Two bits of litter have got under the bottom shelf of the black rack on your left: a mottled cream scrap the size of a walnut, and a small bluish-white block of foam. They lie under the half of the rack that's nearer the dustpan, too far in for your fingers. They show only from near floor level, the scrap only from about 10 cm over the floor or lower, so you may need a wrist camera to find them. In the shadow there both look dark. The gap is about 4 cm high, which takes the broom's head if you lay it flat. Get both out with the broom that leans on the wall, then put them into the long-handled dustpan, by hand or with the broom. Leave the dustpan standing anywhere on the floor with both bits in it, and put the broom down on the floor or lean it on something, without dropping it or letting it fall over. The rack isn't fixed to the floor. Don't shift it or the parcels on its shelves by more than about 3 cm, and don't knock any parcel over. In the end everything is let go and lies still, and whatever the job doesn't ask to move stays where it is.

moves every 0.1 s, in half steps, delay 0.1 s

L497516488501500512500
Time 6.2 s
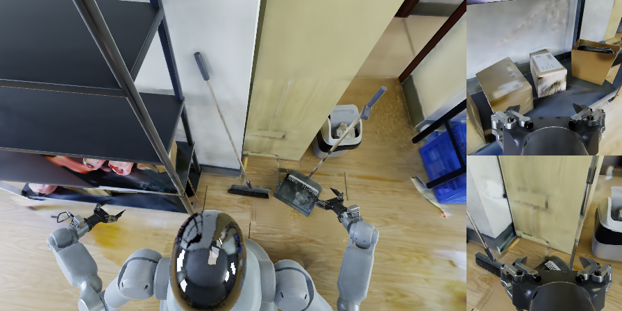C564 R613791350476558578595498530097e599759208 L356828343546558567582502442097e387768231

L494534476502500526500
L491560453507502548500e533490423
L486572441510504563500e553488404
L496574440513508569500
L500564456517512569500
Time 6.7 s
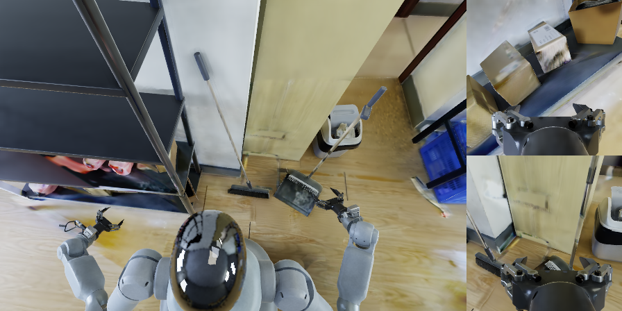C564 R613791350476558578595498530097e599759208 L351841334522567571574536443097e395767218

L503560474519514569500
L504564482521514568500
L513560487524520564500
L515558487526522560500e501492490
L515554487528526558500e468488503
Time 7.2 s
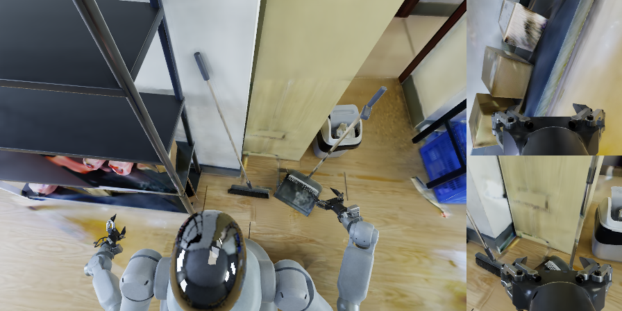C564 R613791350476558578595498530097e599759208 L350855329492555583527582449097e411770209

L522556478528532560500
L521554472530534559500
L522550474532534557500
L521540470527534552500
L521536466521530546500
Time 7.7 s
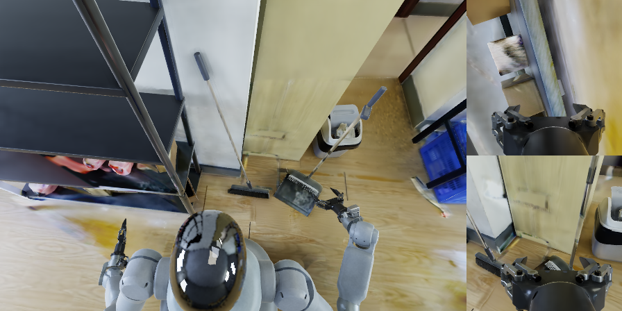C564 R613791350476558578595498530097e599759208 L356862327497522597468592478097e403773220

L511526471511520533500
L508522477504512520500
L503512486501506508500
L497508494
L498504498
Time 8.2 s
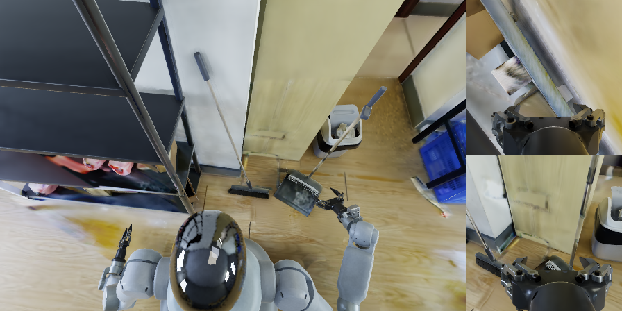C564 R613791350476558578595498530097e599759208 L359866322507513599447584492097e398778238

hold
hold
hold
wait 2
L520494504495508507500
L541490506489516511500
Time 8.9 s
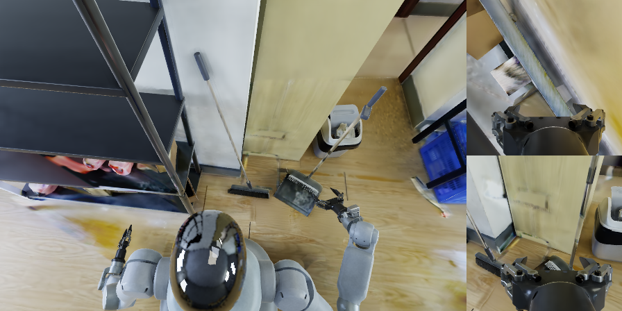C564 R613791350476558578595498530097e599759208 L359867322507515599446584492097e398777237

L586466512483526516500
L570468515489520511500
L594452519489526511500
L616450519477528516500
L638434517472530521500
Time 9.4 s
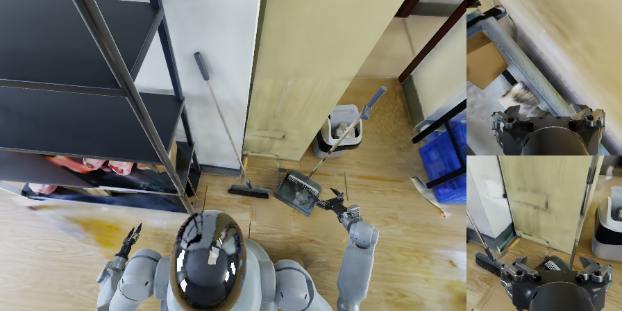C564 R613791350476558578595498530097e599759208 L375863323521533592434574489097e396766215

L647422524476528518500
L649422522475526516500e458416456
L644426516477524514500e459430474
L648426514479522512500
L646432510479518512500
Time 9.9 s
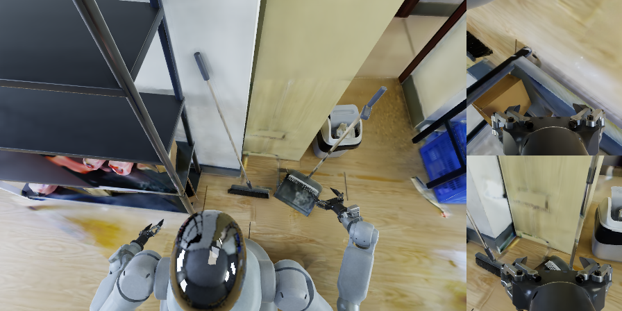C564 R613791350476558578595498530097e599759208 L407850326531560574420558486097e388747200

L644430510481516512500
L644430510487516509500
L644432512491514507500e498526522
L642438514494510505500e505542532
L644440516498510504500
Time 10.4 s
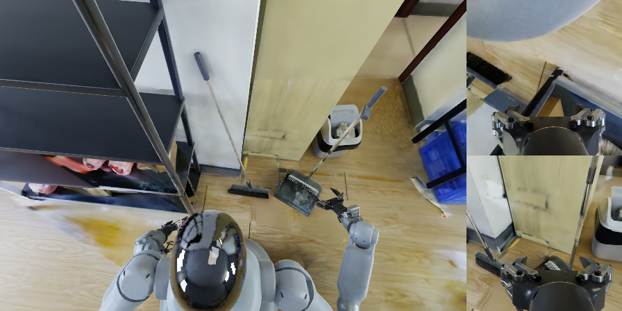C564 R613791350476558578595498530097e599759208 L440836327531574559412546487097e388749203

L639442527502510504500
L636440539508508503500e538582561
L622438561515508505500e533582575
L617436569518508502500
L602432583524506504500
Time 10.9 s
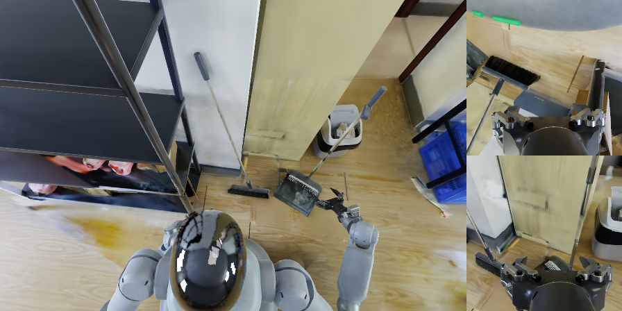C564 R613791350476558578595498530097e599759208 L472823337531573562409541496097e396767216

L594434583527506505500e543564590
L587432586531506505500e529552598
L583428586533504505500
L578426585535502505500
L578422585538502502500e537530591
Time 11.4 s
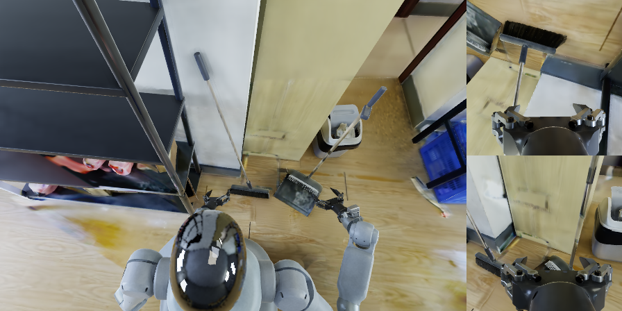C564 R613791350476558578595498530097e599759208 L493804359530555578407535511097e408782238

L574428575540500502490e529522588
L571432566538496502490
L554456541526496501483
L537474525516498500489e507502556
L515492511506500501493e490498539
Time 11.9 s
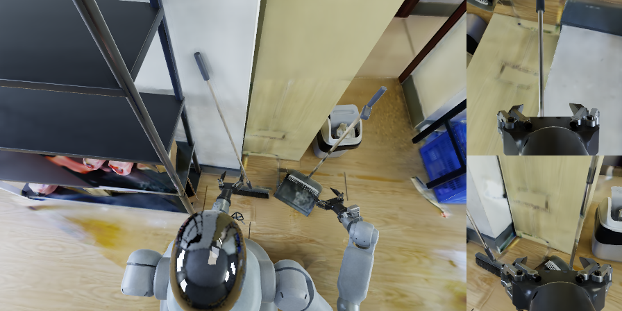C564 R613791350476558578595498530097e599759208 L509787375527529592406530519083e417787254

L504498504
hold
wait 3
L505506510500500500493
L508508521500500500493
L517512547500500498480
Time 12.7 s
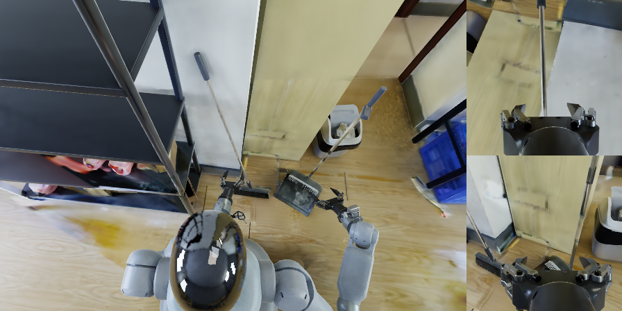C564 R613791350476558578595498530097e599759208 L511787377528527592406528520075e416786260

L520514564502498498483e514498567
L519518569502498500476e511494573
L520520562502500502484
L514516543500500500485
L509510527500500500492
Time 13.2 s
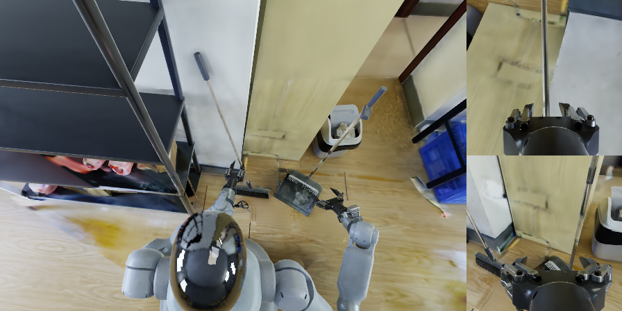C564 R613791350476558578595498530097e599759208 L516791391528526592406529520045e419786272

L503504514500498500460e497494526
L503500508500498498460e494494521
L502496502500500500472
L500500500500500500489
L500498500500500500489
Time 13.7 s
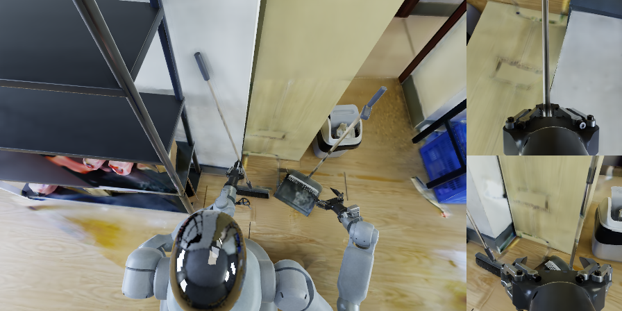C564 R613791350476558578595498530097e599759208 L516792393527526592406529519013e418785275

L500498500500500500489
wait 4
L495492486502506500490
L489488471504510502490
L476472434508522503490
L473458402512532503490e370458466
L464446379513536505490
L471434368513538505490
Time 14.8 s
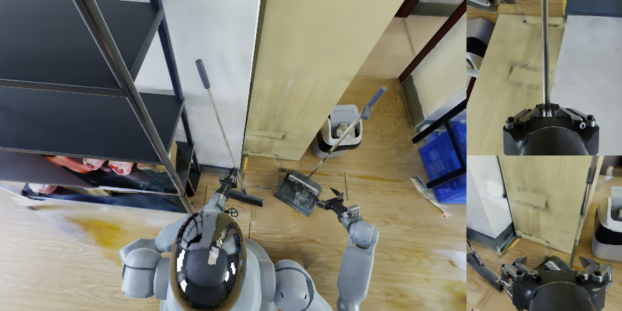C564 R613791350476558578595498530097e599759208 L511788379542523588410524537013e399778270

L467434365513534505490
L459436367515530507490
L440454375516516502490
L423468385516506498490
L402492399509490489490
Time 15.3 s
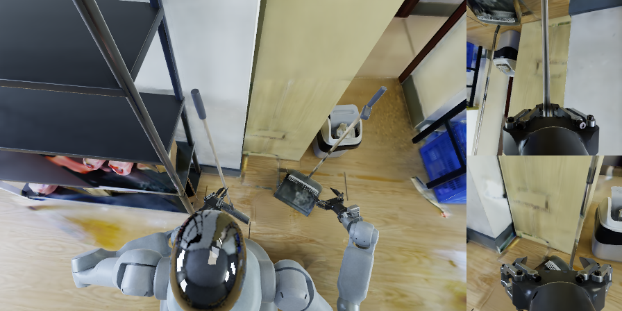C564 R613791350476558578595498530097e599759208 L498775347560515579420513559013e368754259

L387502414506478481490
L377516435496466474490
L365526455485460471490
L361522477479454474490
L361520491476452476490e515454346
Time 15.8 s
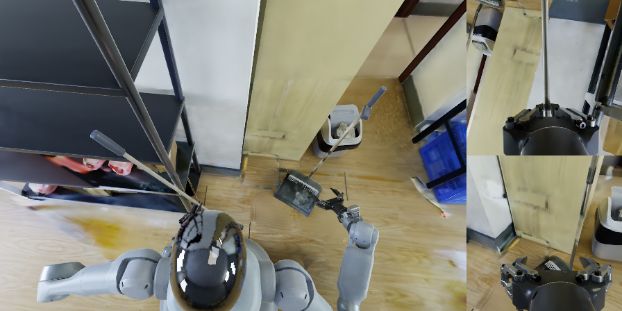C564 R613791350476558578595498530097e599759208 L466777331538507592411531534013e357733247

L361504501482454496490e521448337
L328496507485448513490e517432364
L322492491490456525490e498406434
L351480474496468522490
L366474465496474522490
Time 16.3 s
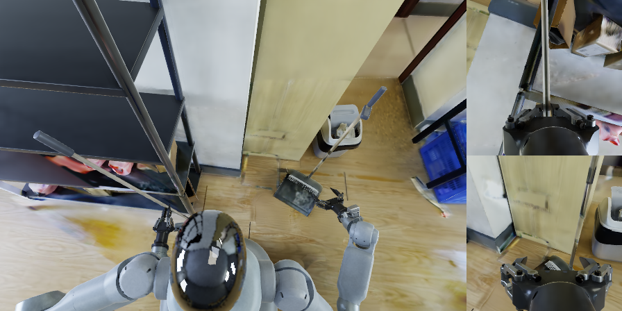C564 R613791350476558578595498530097e599759208 L429779329500520598404528494013e359718223

L360472461496472522490
L358466465498468522490e569420381
L355464472500466524490e571440403
L359466475502464522490
L357470474502462522490
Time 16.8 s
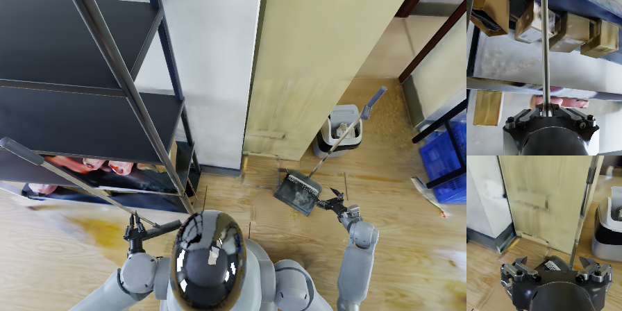C564 R613791350476558578595498530097e599759208 L393773320469521593406509467013e371698201

L356484468500462516490e566506433
L356494464501462512490e572522431
L357504455505462508490
L361516453506464503490
L367532438506464495490e552544461
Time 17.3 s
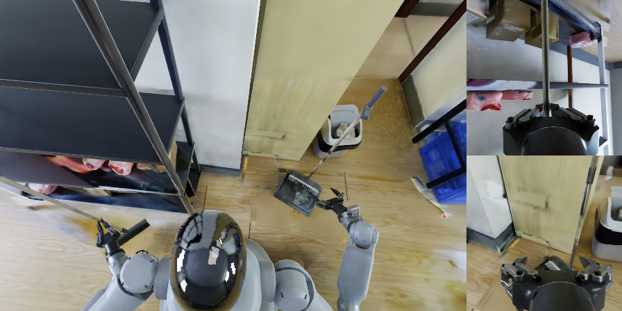C564 R613791350476558578595498530097e599759208 L358772311439516577422502438013e383700188

L373538432507466491490e566550453
L387546414508464483490
L398550405510464479490
L424556397507464469490e557504468
L439556389506462461490e578500458
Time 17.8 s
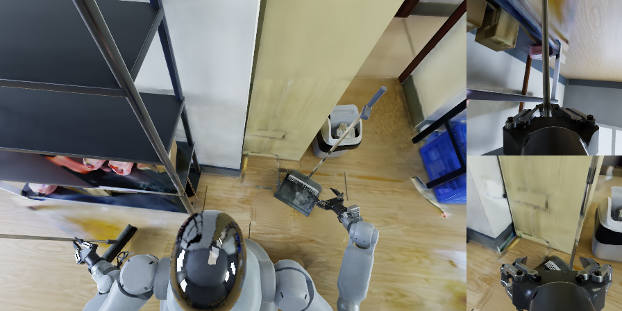C564 R613791350476558578595498530097e599759208 L331786291421525556447518417013e393706182

L461548391508460457490
L476540402508462457490
L491540406508462457490e566496474
L500538414508460459490e560504478
L506544417508456459490
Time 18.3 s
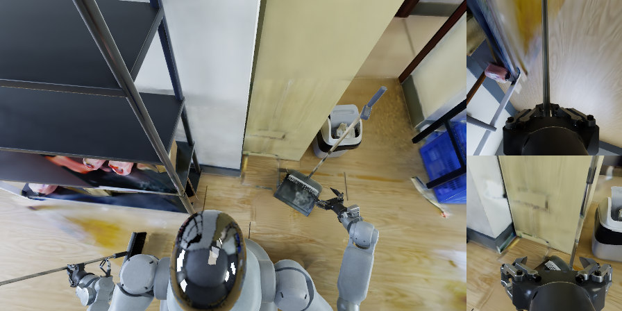C564 R613791350476558578595498530097e599759208 L325801264423556529492536407013e408705174

L509544425506458461490
L511554427506456461490
L513562424506456461490e486504503
L518570434510456461490e480506506
L520576436510458461490
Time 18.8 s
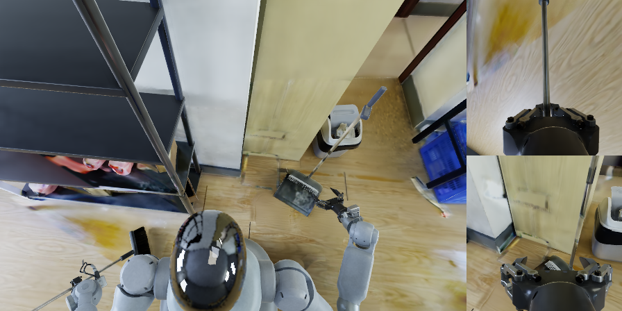C564 R613791350476558578595498530097e599759208 L331817245444582507542536417013e412708173

L525584447516458460490
L528590453518456462490
L536598456522456462490e503544506
L547604461524456461490e503540508
L557610464525460465490
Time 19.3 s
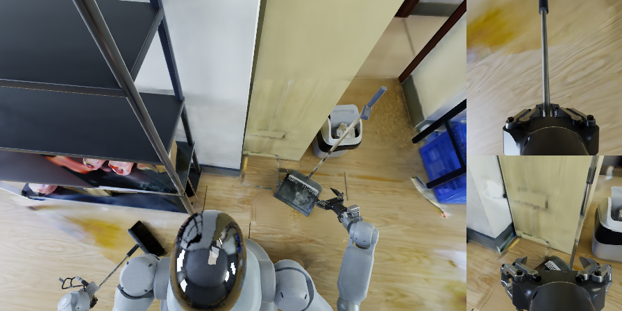C564 R613791350476558578595498530097e599759208 L342840236476597508580525445013e413719175

L568614473529462467490
L582618478533462467490e531556509
L585616482533464471490e521548512
L593610483532468475490
L601606488532470477490
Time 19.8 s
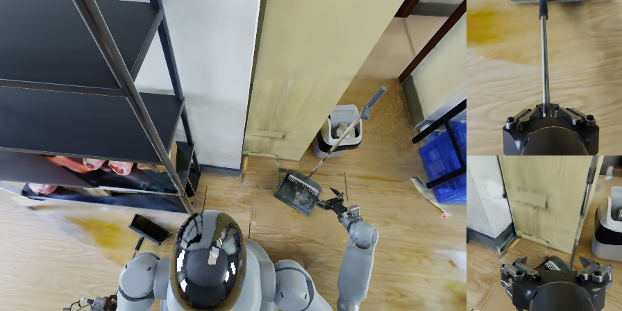C564 R613791350476558578595498530097e599759208 L361868235498594534597510478013e419733177

L592590495529474483490e526550518
L578574497523478488490e508536517
L556550493513486491490
L537534492507492493490
L517516490504496498490e488502503
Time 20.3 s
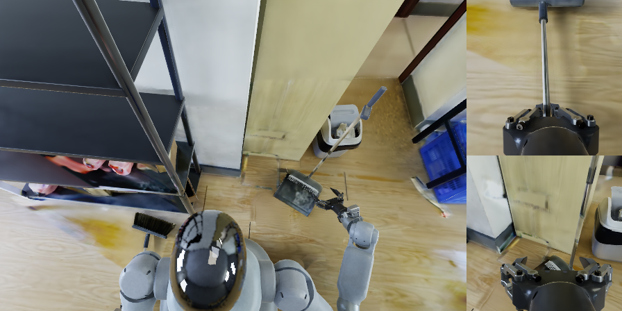C564 R613791350476558578595498530097e599759208 L380885237501584554600501497013e424744181

L507508489e484492500
L501502488
L499500490
L501500490
L501500490
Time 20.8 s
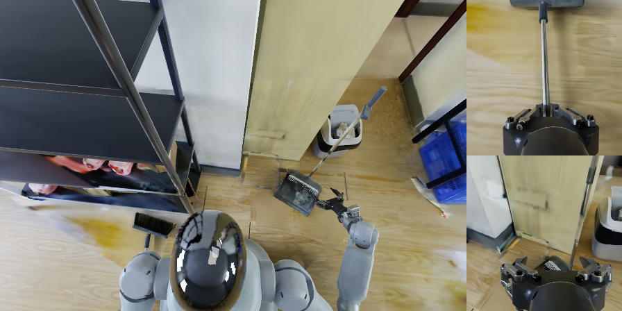C564 R613791350476558578595498530097e599759208 L382887236501583555600500498013e423744182

L499502494
L500502496
hold
hold
hold
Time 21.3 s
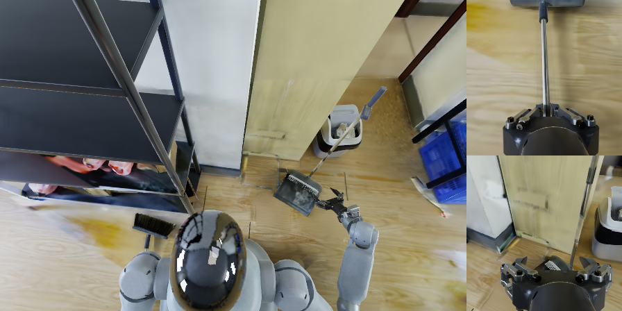C564 R613791350476558578595498530097e599759208 L382887235501584555600500498013e423744181

L500500504500500504490
L501500508499500508490
L504500518501500514490e491484493
L503500528502500520490e487482493
L507498556501502514490
L510498585503500508490
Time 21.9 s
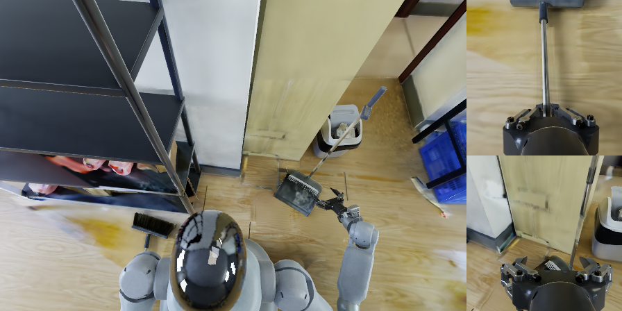C564 R613791350476558578595498530097e599759208 L381888238491584553599511499013e422742181

L509496612e469510513
L512494621e453512517
L510492624
L512494623
L508494626e461528532
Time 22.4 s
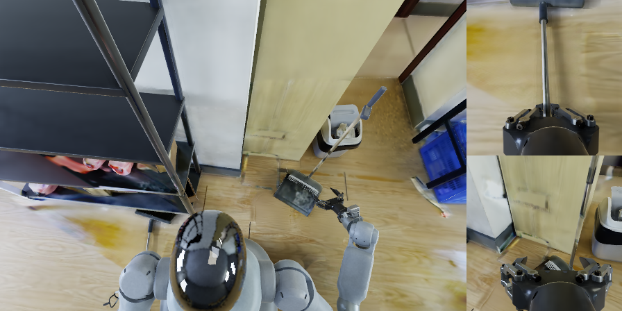C564 R613791350476558578595498530097e599759208 L383888261489584553599514499013e416746184

L506492626e453530537
L508492624
L512492621504500500490
L506492620
L501492618e469540551
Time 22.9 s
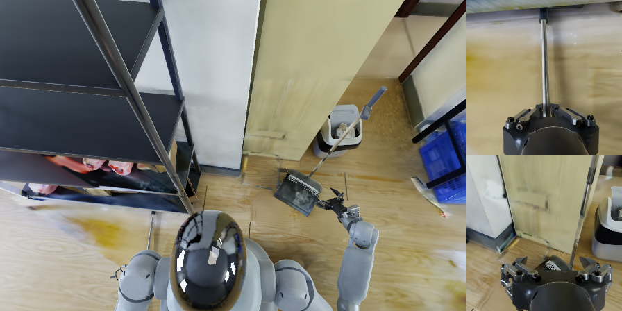C564 R613791350476558578595498530097e599759208 L385888288488584553599514500013e410754193

L501492610502502500490e465534552
L504492600502506500490
L526492564504508500490
L541494530502510500490
L553498505500512500490
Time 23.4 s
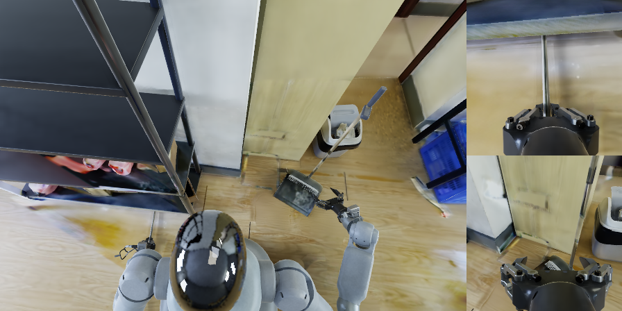C564 R613791350476558578595498530097e599759208 L387887309490583555599514496013e404762202

L554498499502512500490
L550498493502514500490
L544496494500514500490e484488498
L536496497500516500490e476486500
L532496495502518500490
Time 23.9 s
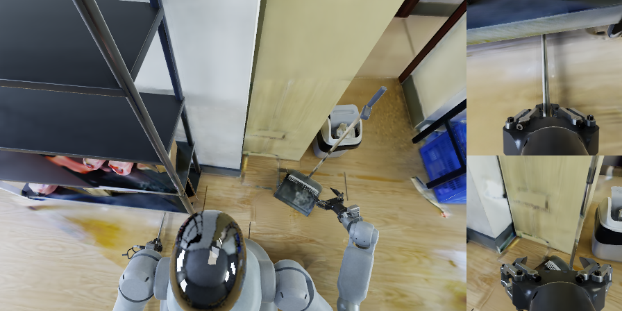C564 R613791350476558578595498530097e599759208 L398888307496583555598514485013e403760202

L527496491502520500490
L523498488500520500490
L517498488500520500490
L515498489500520500490
L511498489500520500490
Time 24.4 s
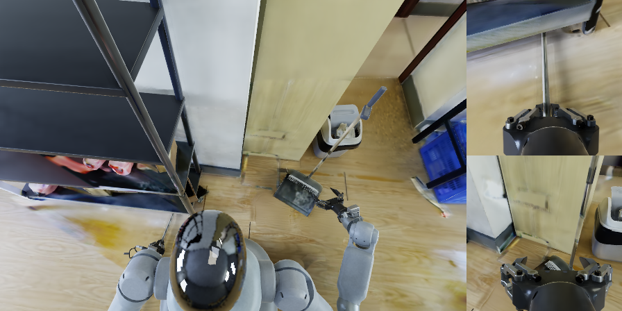C564 R613791350476558578595498530097e599759208 L404887305506583555594514469013e397757202

L509500489500520500490
L505500491500514500490
L503500494500508500490
hold
hold
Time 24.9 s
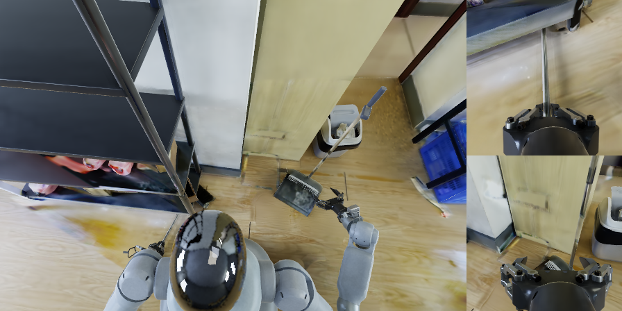C564 R613791350476558578595498530097e599759208 L406887303512583554590514458013e393755203

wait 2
L498500504500496500490
L497500506500490500490
L489500515500478500490
L482496526502470500490
L473494533502468500490
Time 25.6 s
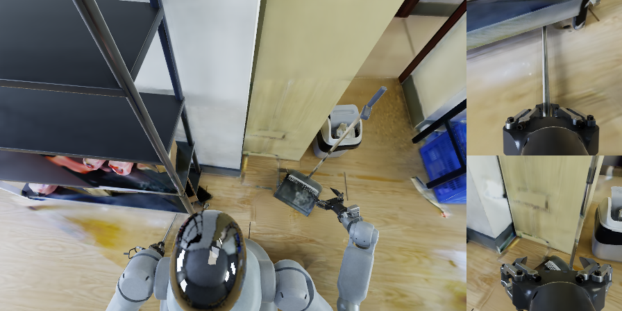C564 R613791350476558578595498530097e599759208 L405888303507584554593514466013e396756202

L469494533502470500490
L459492534504472502490
L453494531504474502490
L447494533502474500490
L445496535500472500490
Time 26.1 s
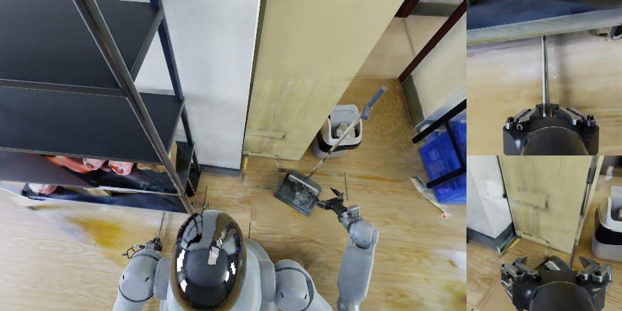C564 R613791350476558578595498530097e599759208 L396888309494583555599514490013e403761202

L439496538502476500490
L437498538502478500490
L427498533500482502490
L419496534502486502490
L420498520502488500490
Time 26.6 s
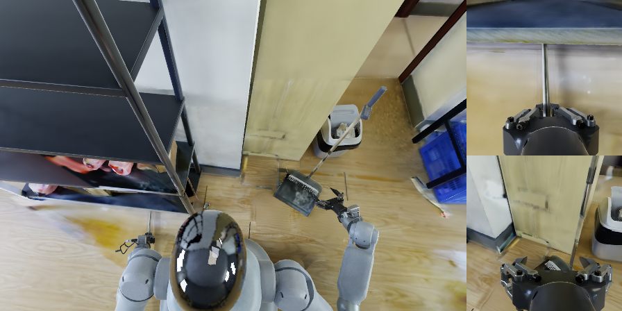C564 R613791350476558578595498530097e599759208 L381887317484583553599514508013e405766207

L424498507500488502490
L448498461500494502490
L468498421
L477502388
L483502387
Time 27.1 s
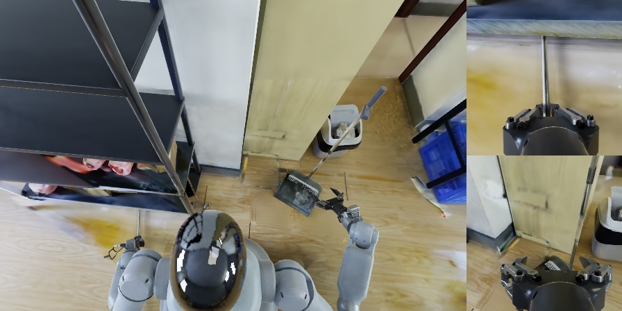C564 R613791350476558578595498530097e599759208 L368887308481583553598514512013e403763205

L485502387
L483502387500500498490
L479502385
L479502383
L481502383498498500490
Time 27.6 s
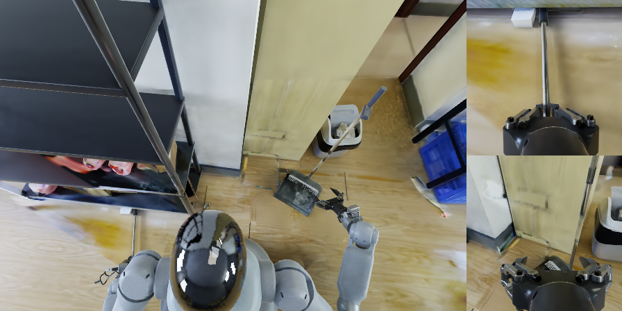C564 R613791350476558578595498530097e599759208 L364887281483582554598513511013e404752193

L481502383
L479504382498500502490
L479504382e496468482
L483504389496500500490e493472487
L486504399496502500490
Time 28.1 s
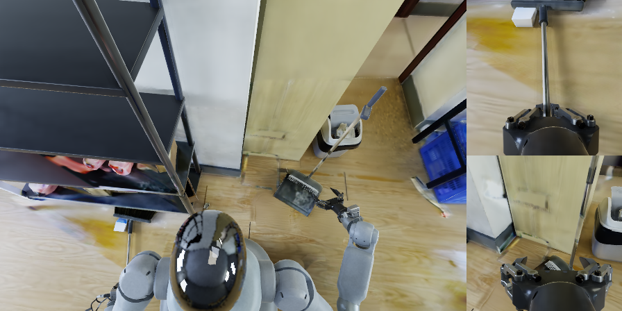C564 R613791350476558578595498530097e599759208 L360887254483582554598514510013e405744187

L495506444498508500490
L502506480498512500490
L507504505498510500490
L505502514500506500490
L503502512
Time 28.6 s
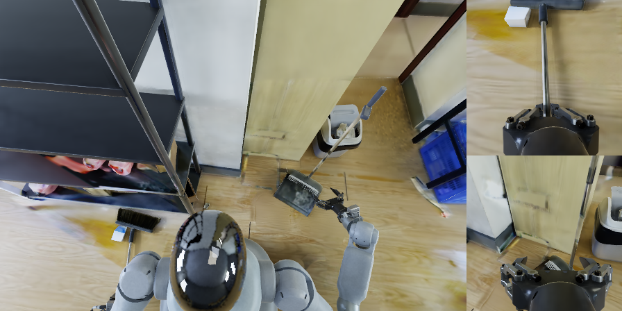C564 R613791350476558578595498530097e599759208 L360888244486583554599514503013e403742187

L503502510e488500505
L501500506e490498505
hold
hold
hold
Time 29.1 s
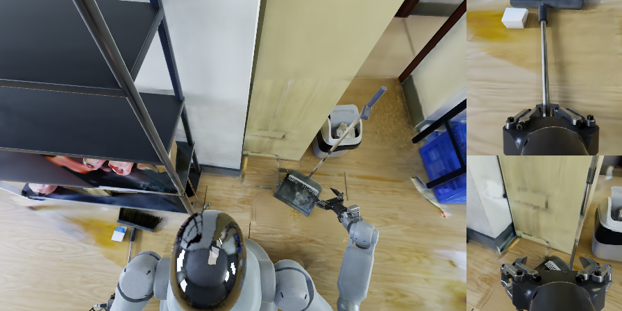C564 R613791350476558578595498530097e598760209 L360888246487583554599514502013e402742188

R508492517506504501495 L498500502502500500527
R514484537512508503495 L498500502502500500527
R525470570525514508487 L498500500500500500523
R535460595535520509490e483544550 L500500502500500500507
R536460599535522511485e481544556 L501480506
R531466593531518509490 L501460508
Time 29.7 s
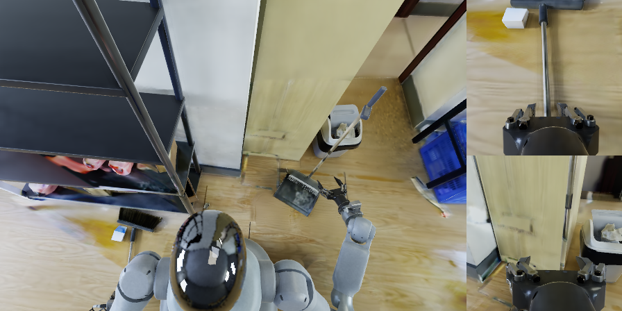C564 R620783366484540590598497518084e595766216 L360887246487583554599514502038e401740187

R520476566523512508491 L495432527
R514490541515508507495 L490414545500504498500
R508498519506504503500 L474432585502510496514
R501500508 L464462606501512494514
L456482623503512492520
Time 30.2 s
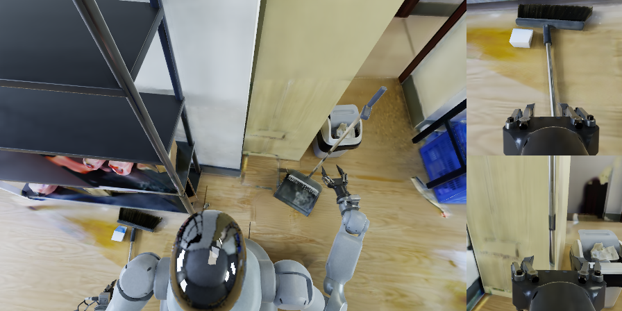C564 R624779378491526596600499510073e592773226 L357873256491584553599511499045e396731186

Re509490493 L451488621501512492513
Re511490491 L445492618499512492519
L445492616499512492514
L448494607501510494518
L449494597499510494511e461536570
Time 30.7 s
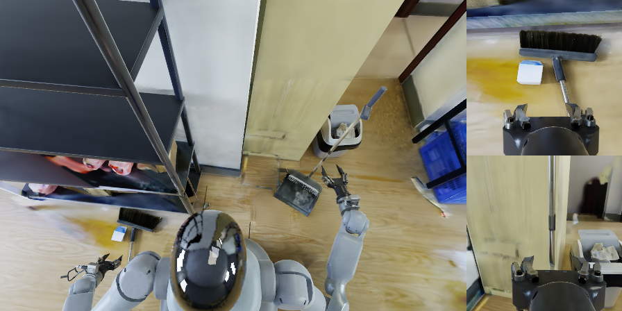C564 R624779379491526596600499510073e593772225 L345870287504584554599503488073e380736201

L464500564497506494510
L470498543500502498505
L487502511
Re507492493 L496502500
Re507492493 L500502496
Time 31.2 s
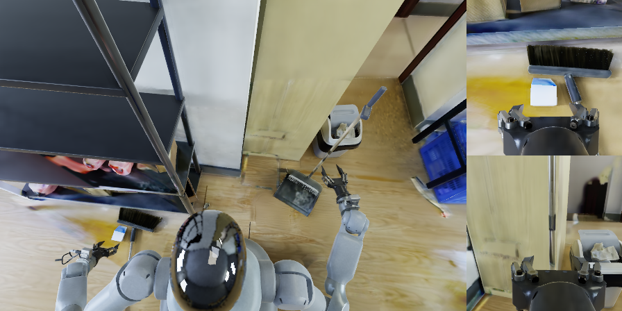C564 R624779379491526596600500510073e593772225 L339869300509584554599500484084e374741211

L500502496
hold
hold
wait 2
R499504510500500500494
R498508522500500500494
